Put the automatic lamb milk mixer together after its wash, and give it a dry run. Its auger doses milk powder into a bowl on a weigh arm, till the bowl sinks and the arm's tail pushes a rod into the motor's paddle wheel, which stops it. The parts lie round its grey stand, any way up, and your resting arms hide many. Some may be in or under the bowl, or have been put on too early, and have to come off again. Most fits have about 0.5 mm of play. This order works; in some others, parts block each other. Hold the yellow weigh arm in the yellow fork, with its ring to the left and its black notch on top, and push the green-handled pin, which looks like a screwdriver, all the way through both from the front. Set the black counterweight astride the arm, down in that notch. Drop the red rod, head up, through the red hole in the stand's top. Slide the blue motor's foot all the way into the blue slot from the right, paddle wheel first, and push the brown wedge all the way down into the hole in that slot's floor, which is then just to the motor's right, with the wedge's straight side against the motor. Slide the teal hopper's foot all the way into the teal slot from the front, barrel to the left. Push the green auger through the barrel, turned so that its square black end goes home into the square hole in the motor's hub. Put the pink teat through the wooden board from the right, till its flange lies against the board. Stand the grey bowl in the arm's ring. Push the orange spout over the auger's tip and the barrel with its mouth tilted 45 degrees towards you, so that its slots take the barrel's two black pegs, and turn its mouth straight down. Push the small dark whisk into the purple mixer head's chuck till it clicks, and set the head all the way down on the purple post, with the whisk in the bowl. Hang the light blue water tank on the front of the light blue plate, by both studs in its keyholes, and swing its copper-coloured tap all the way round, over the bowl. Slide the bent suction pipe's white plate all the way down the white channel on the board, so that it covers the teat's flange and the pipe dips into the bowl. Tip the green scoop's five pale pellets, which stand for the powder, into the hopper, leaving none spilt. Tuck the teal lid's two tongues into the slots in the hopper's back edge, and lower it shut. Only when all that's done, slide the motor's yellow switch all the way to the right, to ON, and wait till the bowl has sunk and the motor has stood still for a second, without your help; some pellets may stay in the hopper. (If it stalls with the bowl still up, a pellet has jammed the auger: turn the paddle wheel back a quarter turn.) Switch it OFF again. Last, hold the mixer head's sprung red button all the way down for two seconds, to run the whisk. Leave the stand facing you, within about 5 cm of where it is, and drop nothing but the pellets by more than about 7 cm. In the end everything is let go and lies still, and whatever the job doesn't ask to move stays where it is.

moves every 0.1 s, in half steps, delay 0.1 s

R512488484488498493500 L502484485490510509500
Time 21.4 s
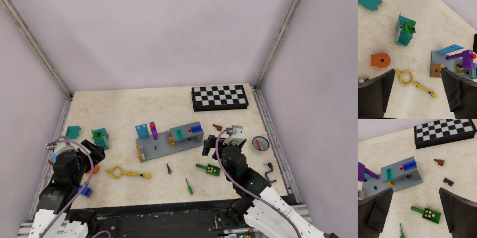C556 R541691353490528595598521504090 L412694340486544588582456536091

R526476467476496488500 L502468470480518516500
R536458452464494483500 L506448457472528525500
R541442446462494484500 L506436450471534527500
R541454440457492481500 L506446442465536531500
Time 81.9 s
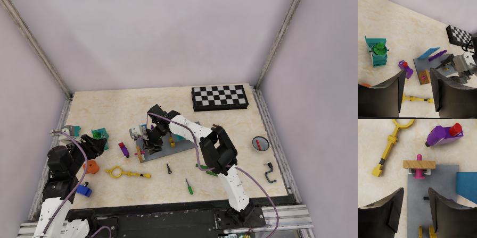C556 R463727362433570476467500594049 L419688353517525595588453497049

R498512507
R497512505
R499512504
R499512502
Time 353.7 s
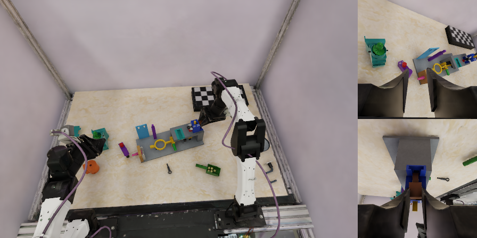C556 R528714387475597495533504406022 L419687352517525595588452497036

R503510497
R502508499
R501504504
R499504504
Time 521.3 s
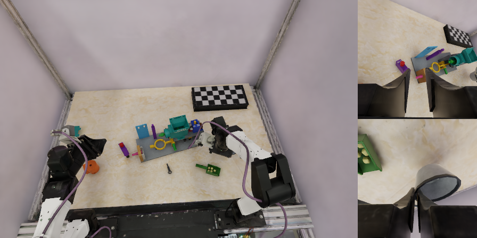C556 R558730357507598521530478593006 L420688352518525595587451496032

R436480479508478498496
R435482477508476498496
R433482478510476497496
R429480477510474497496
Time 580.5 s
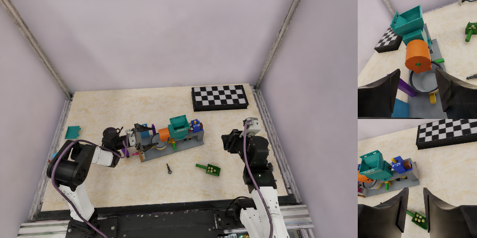C556 R552692360474529592594529517030 L474712371596501526524536410070

L465474496490496515521
L441456492487494527515
L428446488485492534500
L416454485476494540500
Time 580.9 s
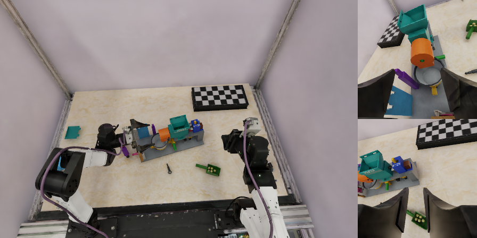C556 R552692360474529592594529517030 L468706371595508531526536410090

L408464479469494544500
L405486474462494547500
L402496464459492545500
L413498461462494540500
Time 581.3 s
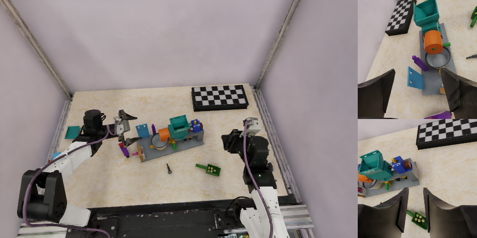C556 R552692360474529592594529517030 L455696372590527535524536410090

L416494456466494539500
L420494455468496539500
L430494460472498533500
L423492466472496533500
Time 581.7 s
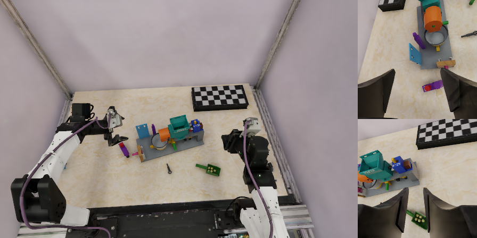C556 R552692360474529592594529517030 L441692370580548536523530408090

L420500467470496534500
L427508471471496529500
L421506471472496531500
L420504469472496533500
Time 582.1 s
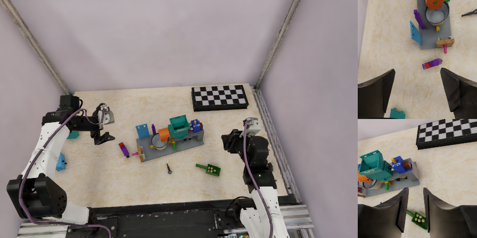C556 R552692360474529592594529517030 L429689367570563534523526406090

L428502475475496530500
L422504475474494533500
L419508472472494533500
L427508478475494528500
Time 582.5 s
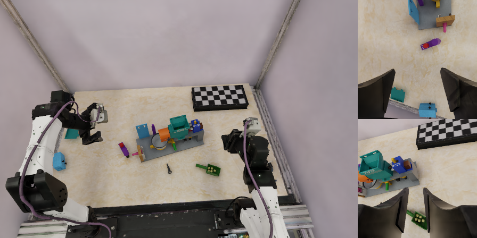C556 R552692360474529592594529517030 L418688365557576531523521405090

L420512477475494530500
L418514476474492533500
L430512481477494530500
L423518481476492532500
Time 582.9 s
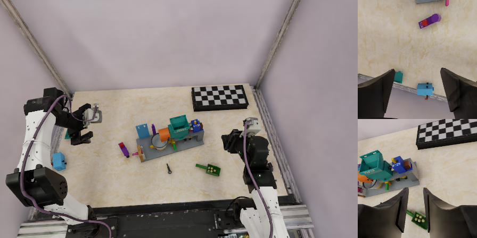C556 R552692360474529592594529517030 L406688363543587526524516404090

L419522480475492535500
L430520483479494529500
L423526485478492531500
L420530484477492536500
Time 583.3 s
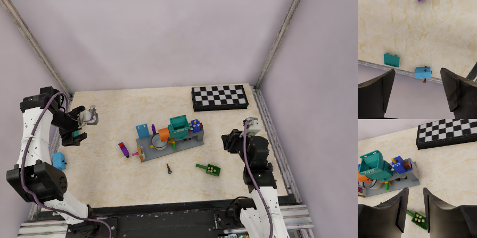C556 R552692360474529592594529517030 L395691361527594519525512404090

L434526488481494528500
L428534488479492533500
L423544487477490536500
L438542489479492529500
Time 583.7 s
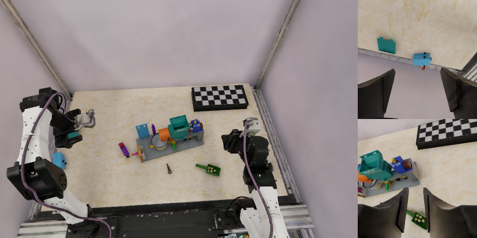C556 R552692360474529592594529517030 L385694358511599513527509404090

L435556490478490531500
L429562492477488536500
L440554495482490530500
L441564497481488535500
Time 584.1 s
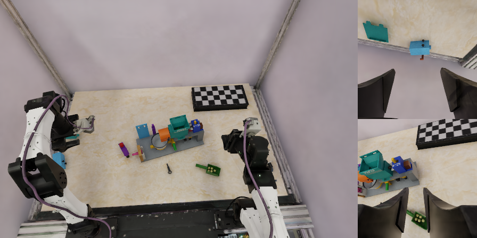C556 R552692360474529592594529517030 L377700356495600503528504404090

L441570497482486539500
L451560498485486534500
L454570499483486534500
L457568502487488535500
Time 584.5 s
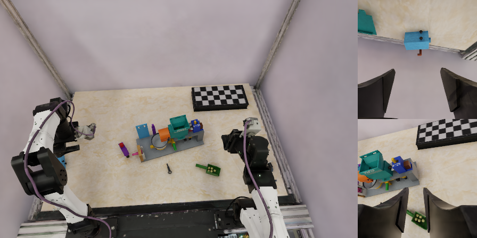C556 R552692360474529592594529517030 L370709354480598494532500405090

L460570499487488535500
L469566501488490531500
L478554509491492528500
L484544511494492523500
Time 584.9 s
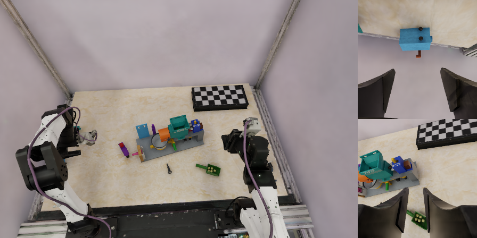C556 R552692360474529592594529517030 L364719353468594486536499407090

L490538507494494521500
L492534502494494516500
L496532499494494514500
L498530499493496512500
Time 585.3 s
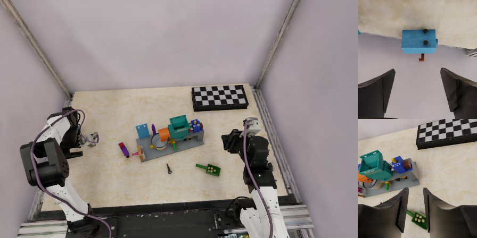C556 R552692360474529592594529517030 L362723354460590485538501407090

L498530501493496512500
L500532500491496511500
L500528500493496510500
L502520499494496508500
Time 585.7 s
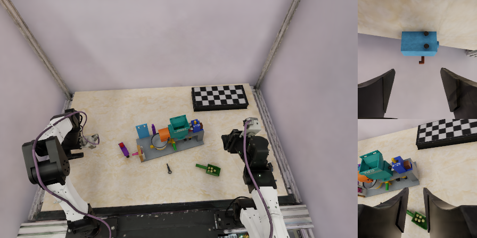C556 R552692360474529592594529517030 L361726354457589483539501408090

L504514499495498506500
L504512499495498506500
L506512498495498504500
L505512496495498504500
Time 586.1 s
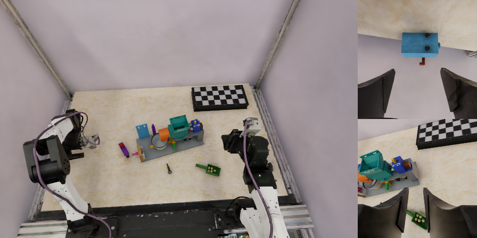C556 R552692360474529592594529517030 L361727354456588482539502408090

L505512496494500502500
L503508497
L501504498
L499500498
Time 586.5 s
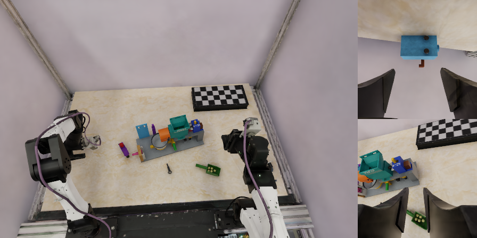C556 R552692360474529592594529517030 L361728354455587481540500408090

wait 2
L490514495
L483526491
L480530489
L477532494
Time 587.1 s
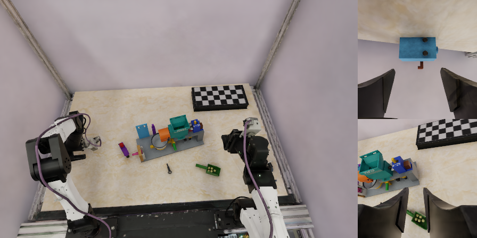C556 R552692360474529592594529517030 L361730353455587480540499408090

L472528498
L473522500
L475520501
L478518502
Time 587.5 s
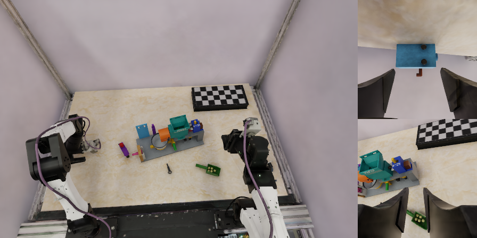C556 R552692360474529592594529517030 L360734352455587480540499408090

L479518500
L480516497
L480516497
L479516498
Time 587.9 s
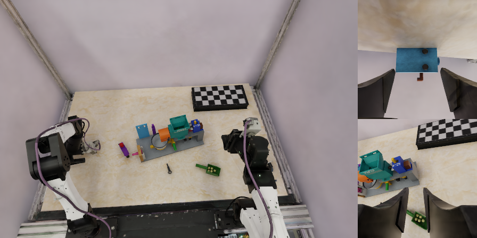C556 R552692360474529592594529517030 L358737351455587480540500408090

L481512499
L485508498
L487504500
L487502500
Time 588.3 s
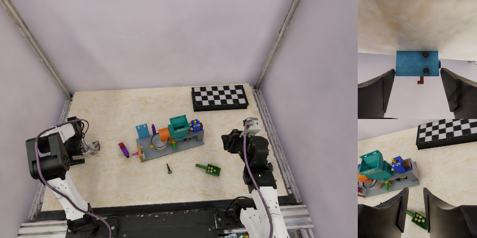C556 R552692360474529592594529517030 L357738351455587480540500408090

L487502500
L489502499
L489502499
L493502498
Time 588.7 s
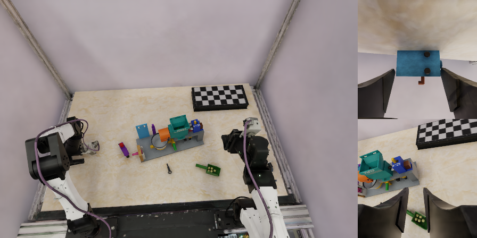C556 R552692360474529592594529517030 L357738351455587481539500408090

hold
hold
hold
hold
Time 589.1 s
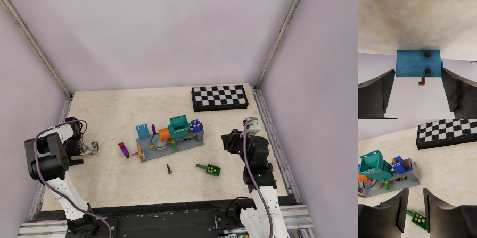C556 R552692360474529592594529517030 L356738351455587481539500408090

L502500499500498500460
L502500499500498500460
L502500499500498500460
L500498500500498500460
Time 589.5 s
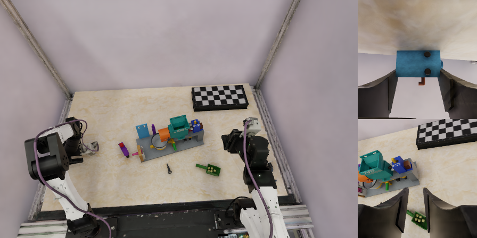C556 R552692360474529592594529517030 L356738351455587481539500408076

L502500499500498500460
L501498502500500500460
L502500499
L500498500
hold
L500500500
R471496492500492506540 L502482499
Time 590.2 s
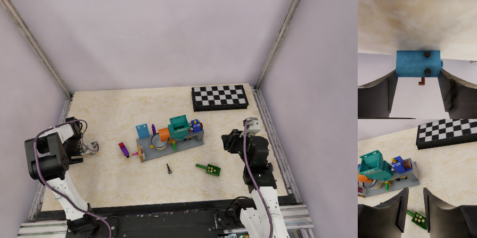C556 R552692360474529592594529517030 L356738351455587481539500408076

R441492484500486513540 L502466499
R423490481501482516532 L502452499
R414488475500482521506 L501444504506496498490
R420486476499486523500 L500438508514492498490
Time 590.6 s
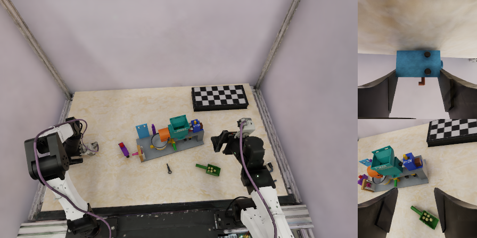C556 R543692358465528589591533525072 L356737350455587478539496408076

R429490477498490521500 L501438510518490499490
R429492477496490522500 L505436509526486495490
R427490478499492523500 L505436509529484493490
R432496480496492522500 L507440508531482493490
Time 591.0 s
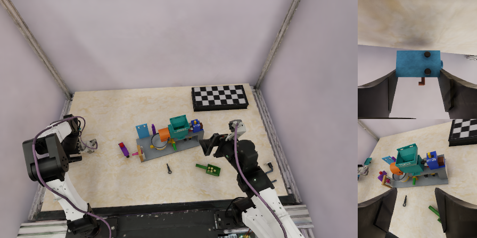C556 R530688353453523585584542536074 L357733350457588479542499409076

R428496482497492524500 L511438509533480490490
R427494486497492524500 L518438511535478490490
R428494488496492522500 L520440513534480488490
R423492493497488524500 L527438513536476487490
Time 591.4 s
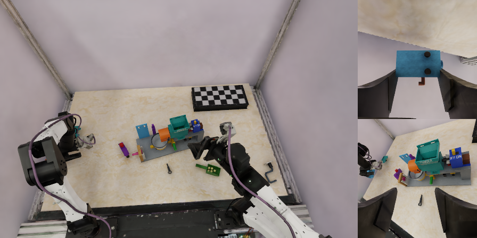C556 R518686348443518580575550542074 L358728350462591484550506413076

R421490500498488528500 L535436513537474483490
R426488505500488527500 L536440515535474484490
R422490517500484529500 L546436514536472481490
R421486529503480532500 L554436513537470479490
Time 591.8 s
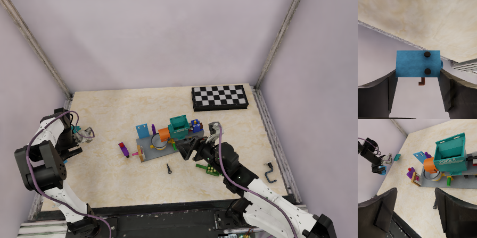C556 R505686348435515575567558546074 L362723351469595491559512420076

R429486529505480530500 L551440512534474480490
R452480514505484526500 L565436514535470477490
R477474500506490519500 L578434517536468473490
R494462493509494516500 L595432518536464467490
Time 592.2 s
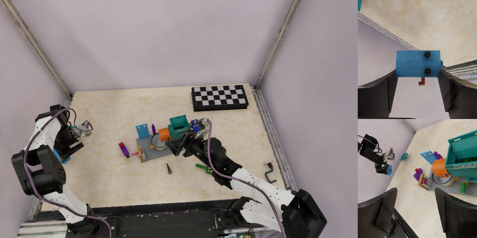C556 R495689352429511570558565549074 L367718351478598497571514431076

R498476494507496510500 L608430520537464464490
R501488496504496505500 L591440517531472470490
R501494496 L594444514526472469490
R501498496 L596446516524470468490
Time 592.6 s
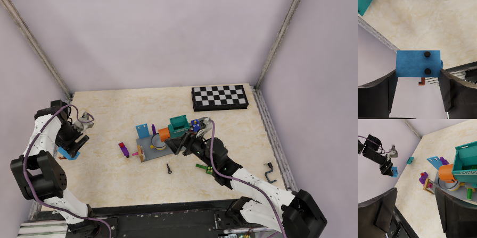C556 R494685352428506569555566552074 L378712352490599505583511445076

R501502496 L590450515525474470490
R501506498 L599446517524474468490
R500506500 L603442516523472466490
L601444516521474467490
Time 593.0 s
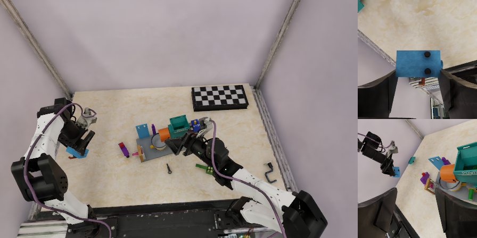C556 R494685352427505568553566553074 L389709352500600509590503456076

L608444518521474465490
L611444515518474461490
L608444514518474461490
L611442515515474460490
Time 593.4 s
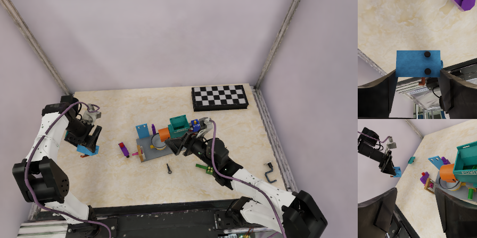C556 R494685352427505568553566553074 L402705353512599512594493468076

L615442514513474461490
L615440516513474461490
L619442515511476459490
L618440513509476458490
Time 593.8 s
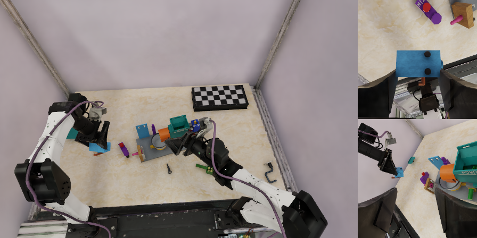C556 R494685352427505568553566553074 L415703354523596514596480480076

L615440516509476458490
L618438518509476458490
L620440517506478457490
L619440521506478457490
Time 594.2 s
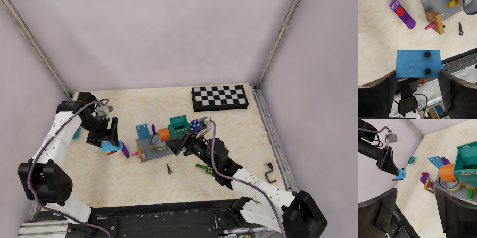C556 R494685352427505568553566552074 L429700354534593513594467493076

L619440523505480455490
L620440525503480453490
L616442524502482456490
L618444526497482455490
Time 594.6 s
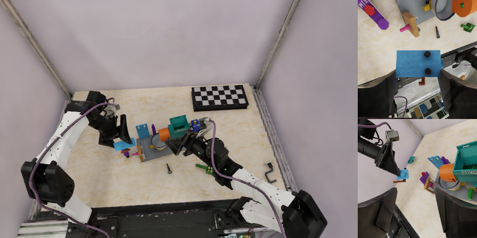C556 R494685352427505568553566552074 L443697354545588513589454504076

L620446525495484454490
L614452525493486456490
L611452524491486455490
L604450522491488457490
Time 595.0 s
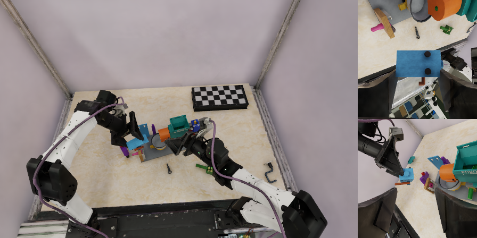C556 R494685352427505568553566552074 L456695355555583511581444517076

L598448521492490459490
L585448519496494464490
L574448518498496465490
L565450514499498469490
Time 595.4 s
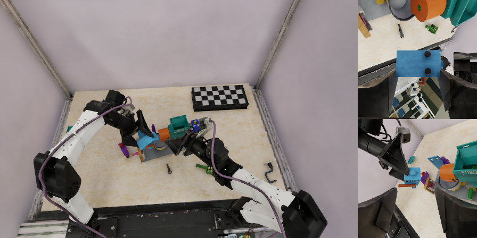C556 R494685352427505568553566552074 L466694356563577508573438528076

L560452512502500470490
L555454511502502472490
L553454510505502474490
L549454511505502474490
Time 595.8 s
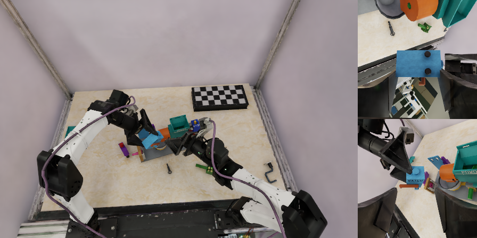C556 R494685352427505568553566552074 L471693357567574506568436534076

L548454509505504476490
L548456509505504476490
L542458509506506477490
L536458508508506479490
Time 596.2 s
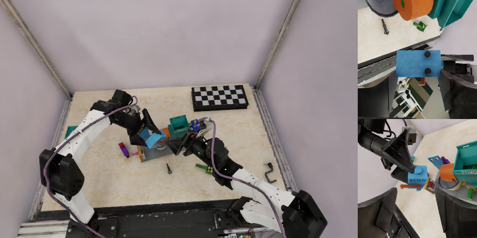C556 R494685352427505568553566552074 L474692357569572505566435538076

L529458508511506480490
L527458507513506480490
L526458505513508482490
L526458505513508482490
